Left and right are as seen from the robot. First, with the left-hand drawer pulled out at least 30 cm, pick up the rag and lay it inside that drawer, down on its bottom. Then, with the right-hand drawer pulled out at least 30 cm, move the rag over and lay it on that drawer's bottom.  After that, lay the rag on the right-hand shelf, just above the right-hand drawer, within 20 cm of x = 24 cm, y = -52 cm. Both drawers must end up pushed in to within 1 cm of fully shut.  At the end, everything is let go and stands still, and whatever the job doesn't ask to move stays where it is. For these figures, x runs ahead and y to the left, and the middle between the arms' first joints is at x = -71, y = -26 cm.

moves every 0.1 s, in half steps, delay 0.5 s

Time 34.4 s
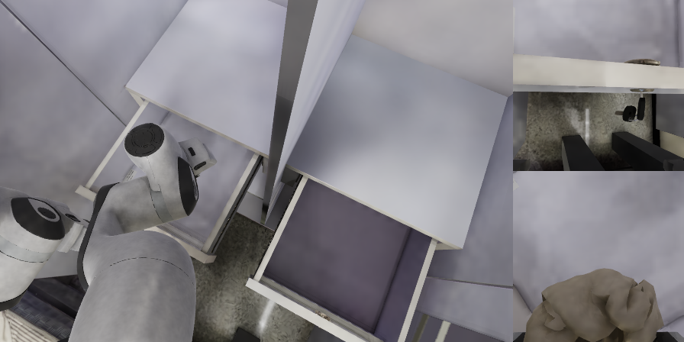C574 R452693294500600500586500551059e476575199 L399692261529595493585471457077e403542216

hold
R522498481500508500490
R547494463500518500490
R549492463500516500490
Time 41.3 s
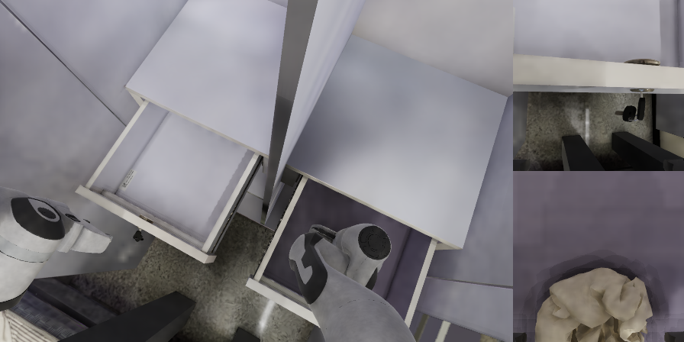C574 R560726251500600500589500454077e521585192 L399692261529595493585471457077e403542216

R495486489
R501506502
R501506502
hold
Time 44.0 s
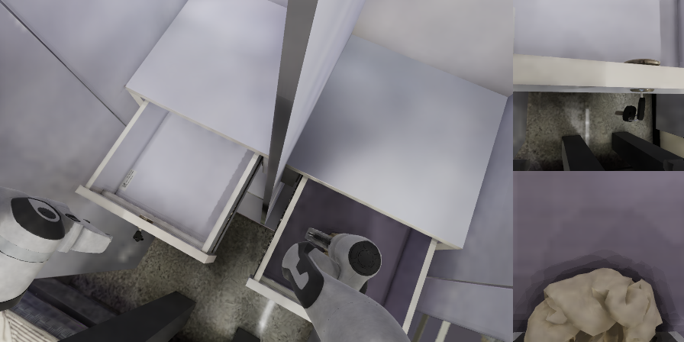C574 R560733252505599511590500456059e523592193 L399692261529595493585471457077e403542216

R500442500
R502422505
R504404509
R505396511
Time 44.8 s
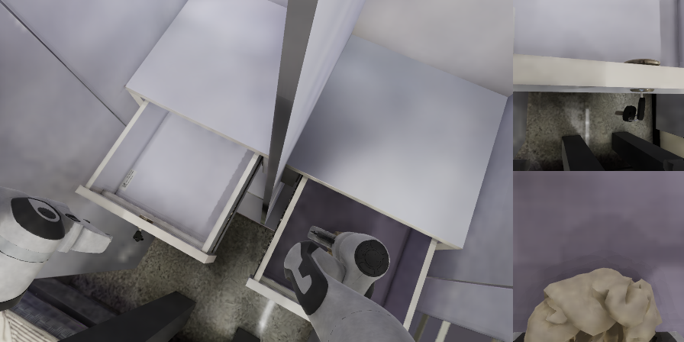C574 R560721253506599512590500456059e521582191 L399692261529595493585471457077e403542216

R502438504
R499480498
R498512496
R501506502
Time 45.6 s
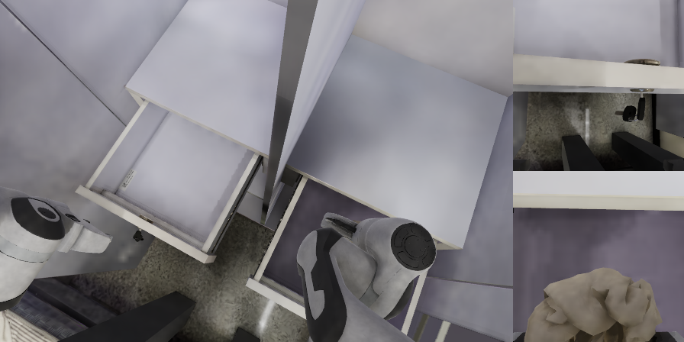C574 R562689257505599511590500456059e515560181 L399692261529595493585471457077e403542216

hold
hold
R512492527
R526482552
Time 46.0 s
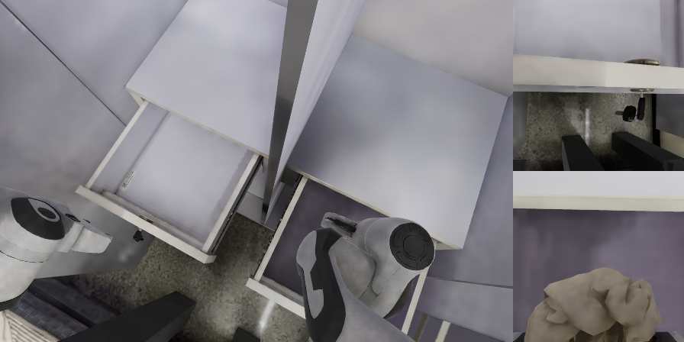C574 R562689257505599511590500456059e515560181 L399692261529595493585471457077e403542216

R521486546
R521488541
R523490547
R530484561
R532488560
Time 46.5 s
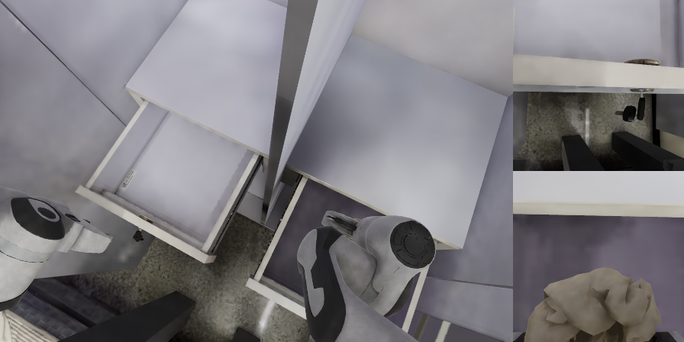C574 R564688260506599512590500456058e515561182 L399692261529595493585471457077e403542216

R532492560502502499490
R532496560
R532496560504500498490
R532498562
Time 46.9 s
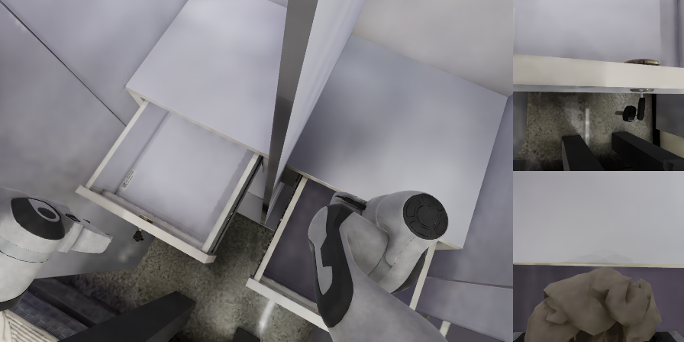C574 R568685270506599512590500456058e516566185 L399692261529595493585471457077e403542216

R533498559504502498490
R532500560504502498490
R533498564
R522498545
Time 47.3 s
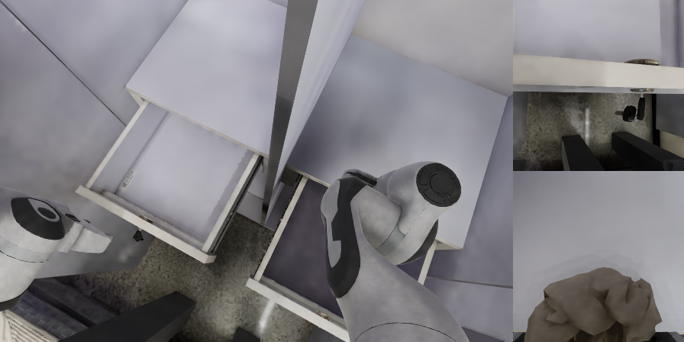C574 R575683282506599513589500455058e518574189 L399692261529595493585471457077e403542216

R514518522500500500490
R508536507
R505542506
R504534505
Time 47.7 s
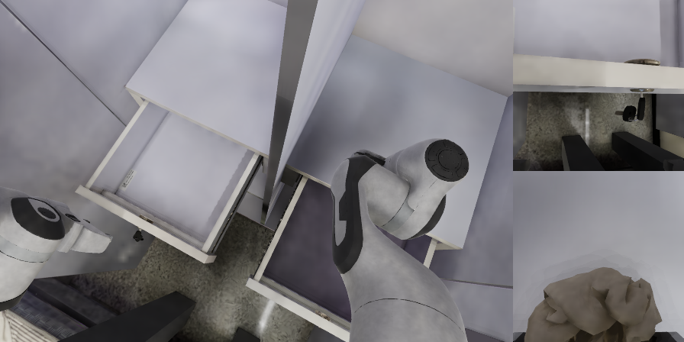C574 R581683294508598516589500455058e520586193 L399692261529595493585471457077e403542216

R503516501
R502508499
R503506501500502500521
R503506501500502500521
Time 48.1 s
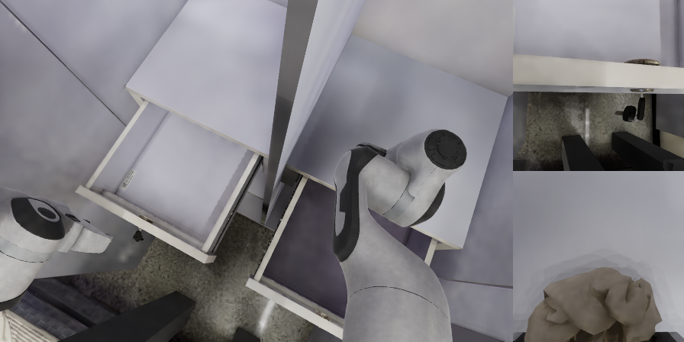C574 R583689299508598516589500455058e521597195 L399692261529595493585471457077e403542216

R502504499500500500521
hold
R500486500
R500478500
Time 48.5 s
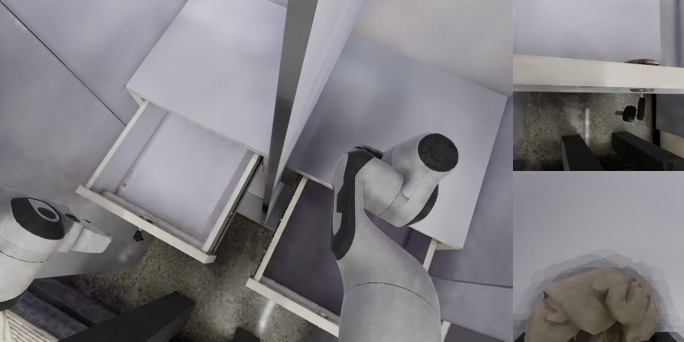C574 R583691299509598516589500454058e522600195 L399692261529595493585471457077e403542216

R497456493
R494442487
R483428466496500502500
R476428452495500502500
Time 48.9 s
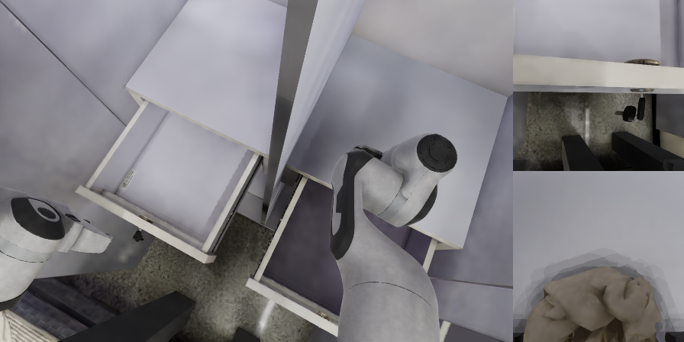C574 R584692300509598517589500454077e522600195 L399692261529595493585471457077e403542216

R468432440493500503500
R469432442495500504500
R482464464
R493492485
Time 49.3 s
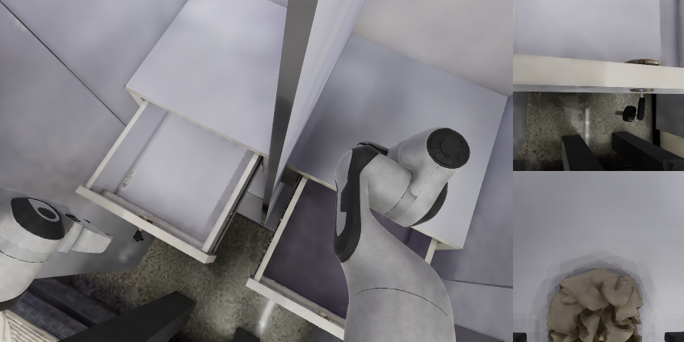C574 R583682298509598516589500454077e521591194 L399692261529595493585471457077e403542216

R501510502
R501506502
R501496502
hold
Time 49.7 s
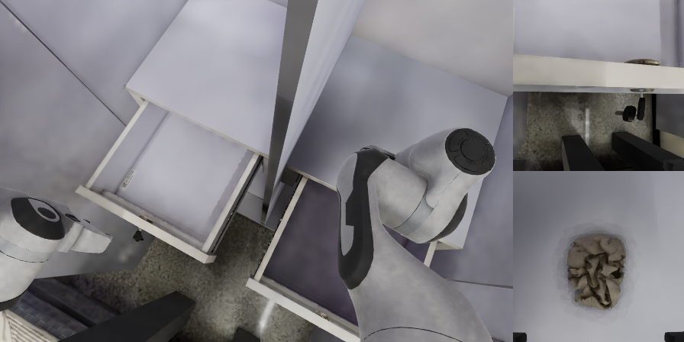C574 R577667287506599512589500454077e517573188 L399692261529595493585471457077e403542216

hold
hold
hold
hold
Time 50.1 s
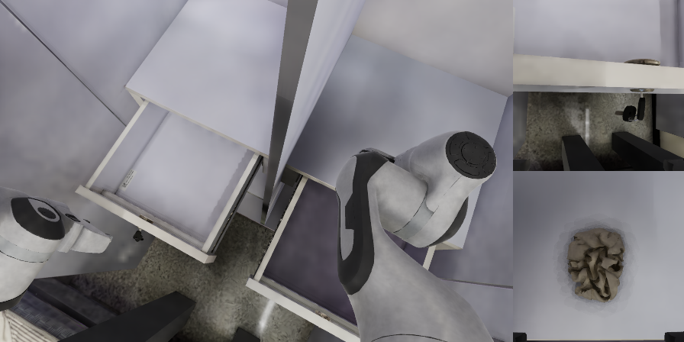C574 R577668287507599513589500454077e517571188 L399692261529595493585471457077e403542216

R486506473
R474512448498500501500
R475508450
R477506453
R474510448
R467516432498500501500
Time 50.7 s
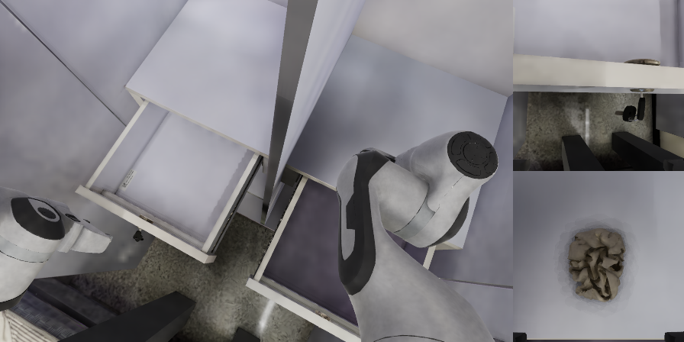C574 R577669286506599512589500454077e517569187 L399692261529595493585471457077e403542216

R479506459
R481504463
R476508452
R466514430
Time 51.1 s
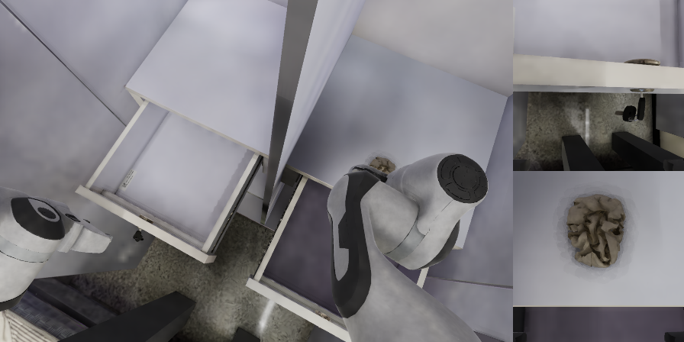C574 R572671277505599511589500454077e515564184 L399692261529595493585471457077e403542216

R478506457
R479506463498500501500
R476510452
R467514432
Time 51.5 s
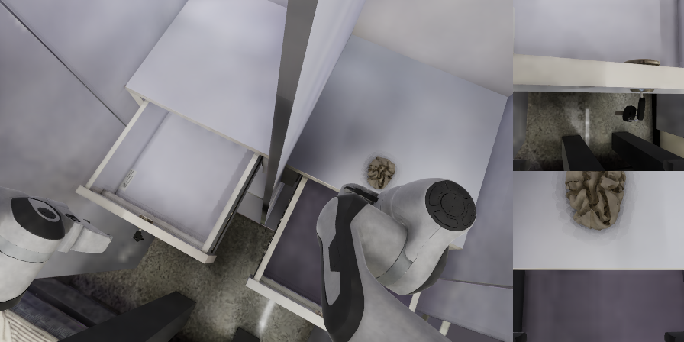C574 R567673267505599510589500454077e513558180 L399692261529595493585471457077e403542216

R480504456
R480506461
R477508453498500501500
R467514432
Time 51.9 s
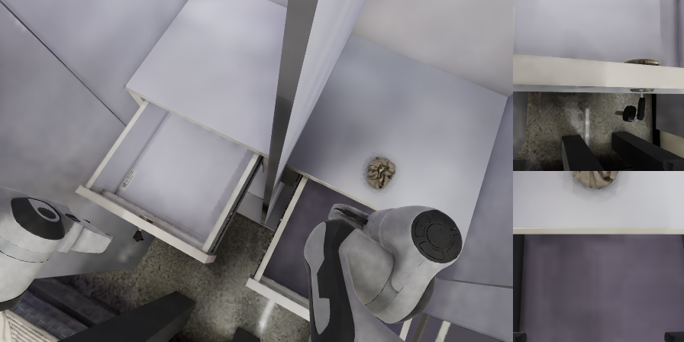C574 R562675257504599509589500454077e511553176 L399692261529595493585471457077e403542216

R479504459
R481506463
R476510452
R466514430498500501500
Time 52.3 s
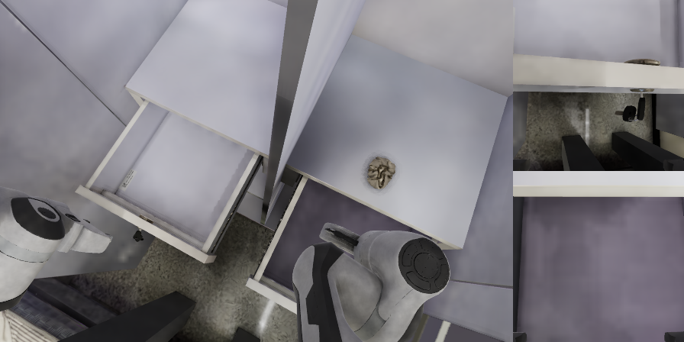C574 R556678245504600508589500454077e509548172 L399692261529595493585471457077e403542216

R478504457
R482504464
R477510453
R466516430
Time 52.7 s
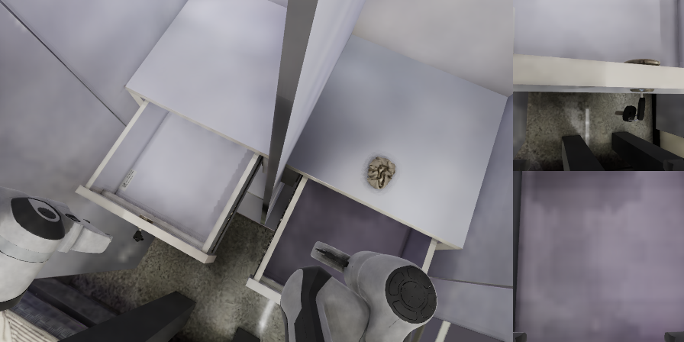C574 R552680236504600507589500454077e507545168 L399692261529595493585471457077e403542216

R479504459
R482502464498500501500
R477508453
R466514430
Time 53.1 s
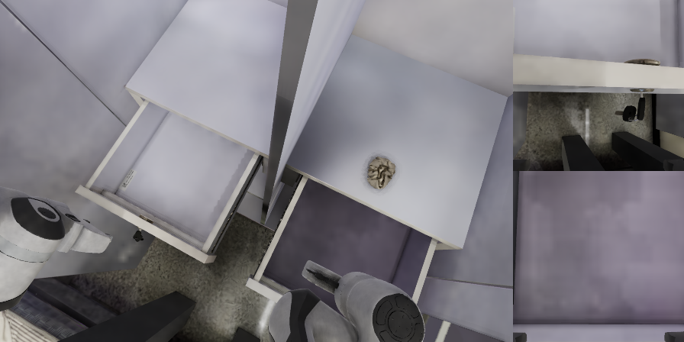C574 R547682227503600507589500454077e506543165 L399692261529595493585471457077e403542216

R480506456
R481506463 L504512509
R478510455498500501500 L506522517501502502500
R467516432 L509532525
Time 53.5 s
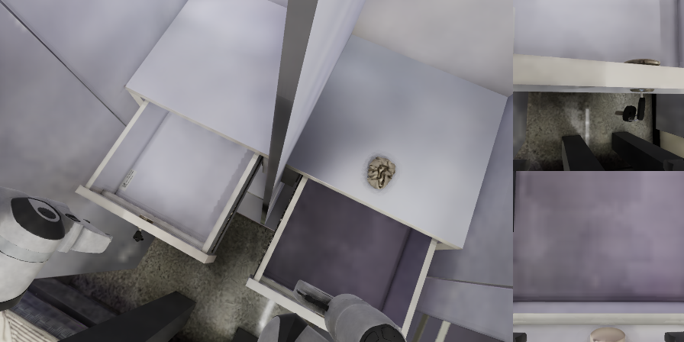C574 R542684218503600506589500454077e505541163 L399692261529595493585471457077e403542216

R479536454 L507536525
R493558484 L505538526503498501500
R500562500504500498500 L503532521
R502558504 L503536512
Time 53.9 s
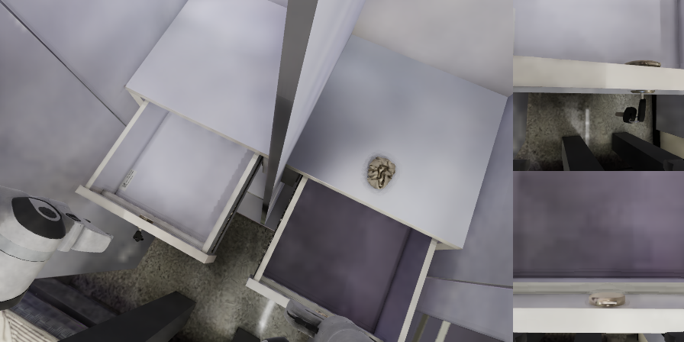C574 R537686207503600505589500454077e505540161 L400693262529595493585471456077e403543218

R501552502 L502540505
R506540508 L501534508
R509522516 L505520515
R510498517 L508500518
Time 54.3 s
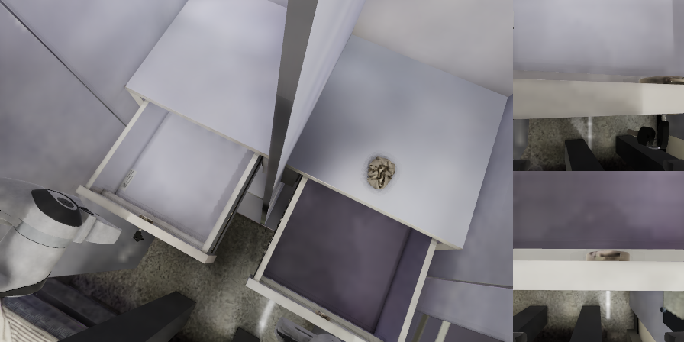C574 R534697200503600505589500454077e510545166 L401701267528596494586473456077e407550225

R507496515 L507500515
R506500513 L507502510
R506500513 L508502514
R508500514 L510502517
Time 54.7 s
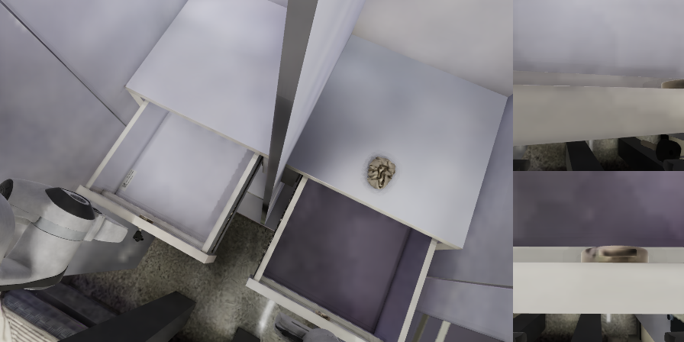C574 R534705201503600506589500454077e516553173 L402706269528596494586473456077e408554230

R511500519 L511502519
R513500525 L513502523
R515500528 L514502527
R519500537504500498500 L519502537502502499500
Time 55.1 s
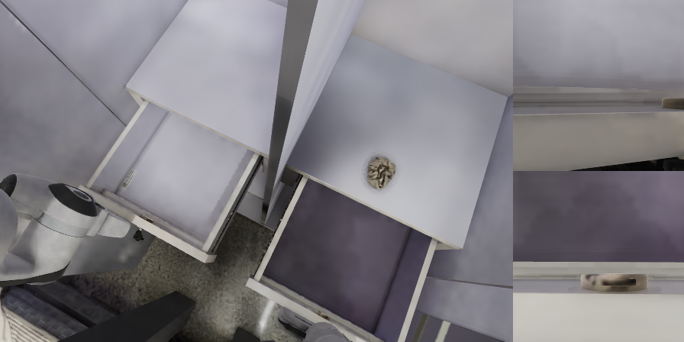C574 R535704203503600506589500454077e516553173 L403706271528596495586473457077e409555230

R524500544507500497500 L523502547506500499500
R531502558510500493500 L531502558510498498500
R534502566512500492500 L534502566513498499500
R537502571512500492500 L536502569514498498500
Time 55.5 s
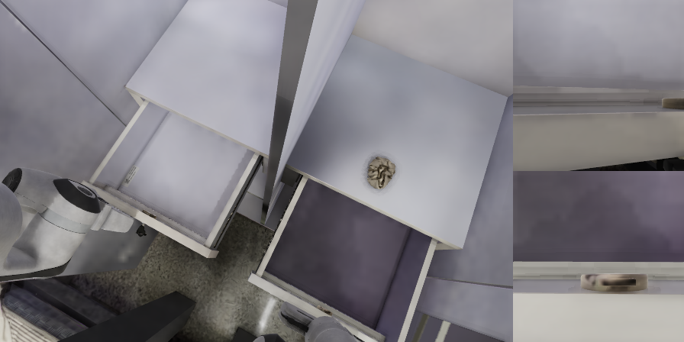C574 R537704207503600506589500454077e516554174 L405706275528596495586473457077e410556231

R536502569511500495500 L537502571514498498500
R528502553509500496500 L529502555510498498500
R528502553509500496500 L527502556510498498500
R530502557511500495500 L530500561510498498500
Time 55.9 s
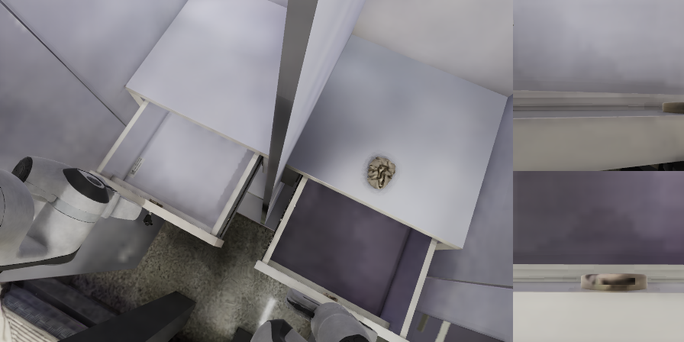C574 R543704217506599512589500454077e517556176 L410706285528596500586475456077e412559233

R532502562511500495500 L531500565513498499500
R534502566510500493500 L533500568513498499500
R533502564510500493500 L532500567514496498500e499526518
R531502558510500493500 L531500563512498497500e497526519
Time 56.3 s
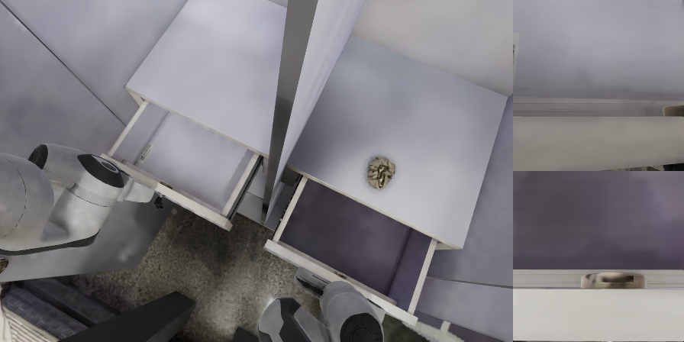C574 R548704228509598518589500454077e519560178 L416706296529595508587477455077e413562235

R532502562511500495500 L532500567512498497500
R533502564511500495500 L533500568512498497500
R528502557509500496500 L529500559513498499500
R529504559510500493500 L531500563513498499500
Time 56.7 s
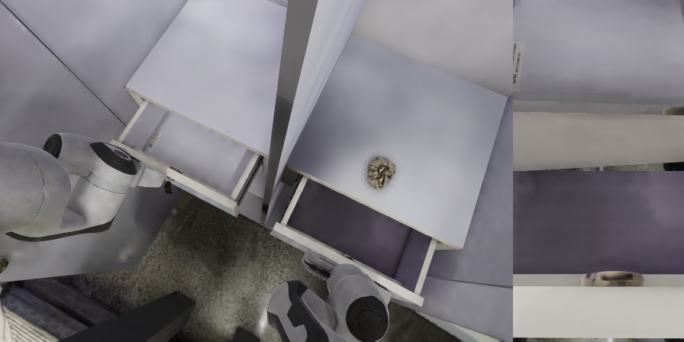C574 R554705240513596525589500454077e521565181 L422706307530594516587480455077e415567237

R530504561510500493500 L531500563513498499500
R524504548508500494500 L524500553510498498500
R524504548507500497500 L524498553510498498500
R525502550507500497500 L524498553510498498500
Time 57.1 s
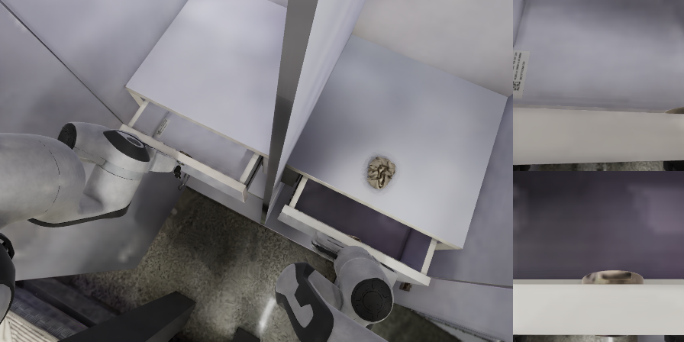C574 R561705253516593532589500454077e522571184 L429707321531592525588482455077e416573241

R530500557509500496500 L528500562511498500500
R530500557507500497500 L529500564509500500500
R521500541 L521500547
R515500528 L515500533
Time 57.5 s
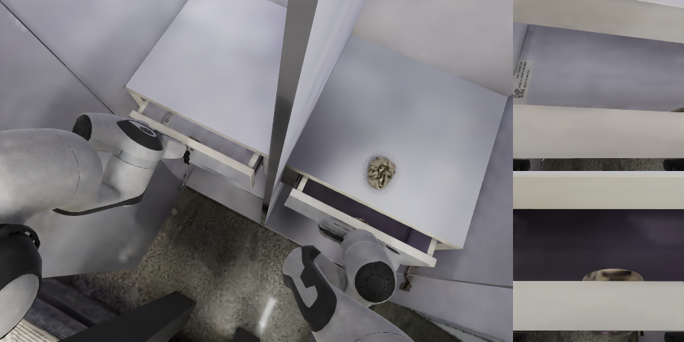C574 R566705262520591537589500454077e523577187 L434707330532590531588484455077e418578243

R510500522 L507500521
R507500516 L506500517
R506500513 L504500514
R505500511 L504500514
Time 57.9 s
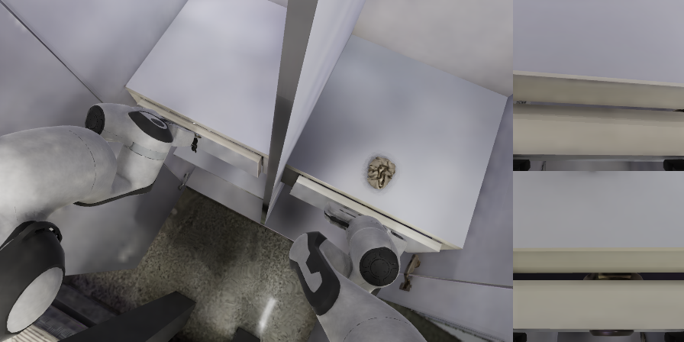C574 R571705272521588542589500454077e524582189 L439707341532588536588486455077e419584244

R504500509 L503500512
R504500509 L502500510
R502500505 L502500510
L502500510
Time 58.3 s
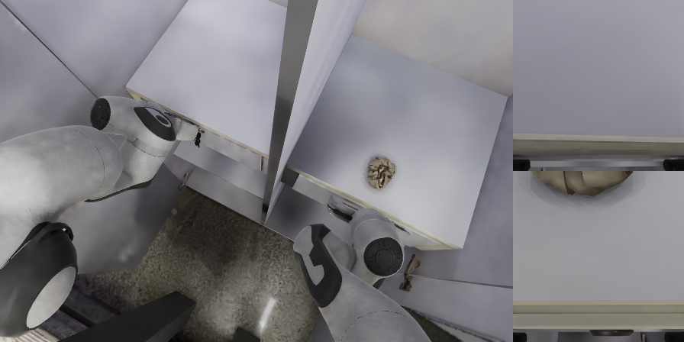C574 R573705276521588542589501454077e524584190 L441707344532588536588486455077e421587245

R487482477 L488482483
R474462452 L477462458
R465432432495500502500 L468430433496500500500
R466416434491500504500 L471414430488502503500
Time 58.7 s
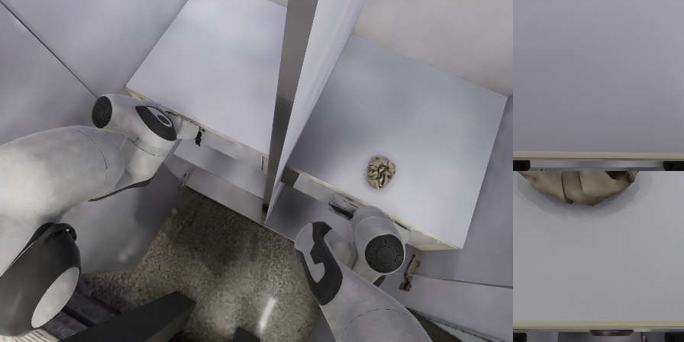C574 R573705277521588542589501454077e524585190 L441707345532588536588486455077e421587244

R471406445485500507500 L479408439484502507500
R472406449484500507500 L483408442483502510500
R473406451482500508500 L485406443483504510500e494414433
R474404452484500509500 L481404443482504508500e482418431
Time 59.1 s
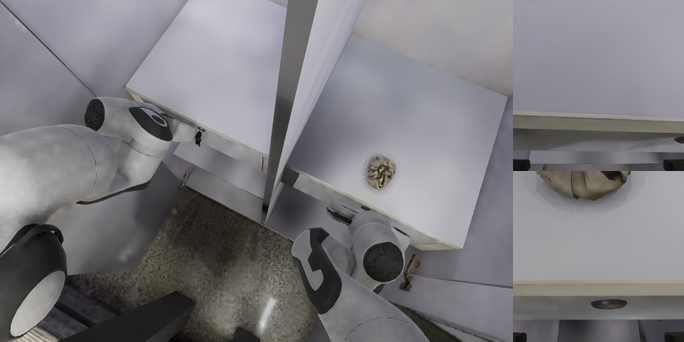C574 R570699269521589541589500454077e522575186 L438699338532588536588486455077e420578241

R473406451483500510500 L477404445482502508500
R475406450482500508500 L480406446483502510500
R477406449482502508500 L485408443483502512500
R473406451484502507500 L482406445483502510500
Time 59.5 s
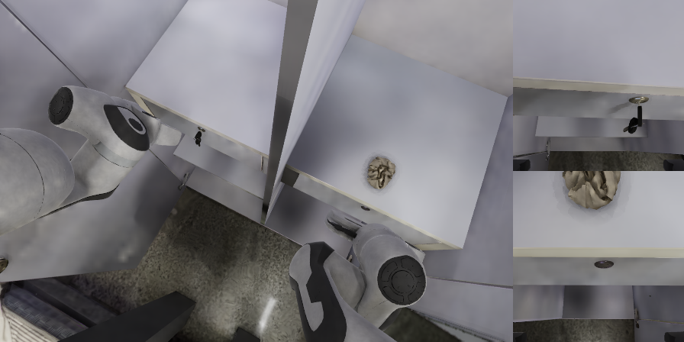C574 R565682260517593532589500454077e516558177 L435682328528592527588486455077e419561231

R484446470491500504500 L484444465488500508500
R495486489 L491484489
R503516501 L498516501
R501508502 L503508501
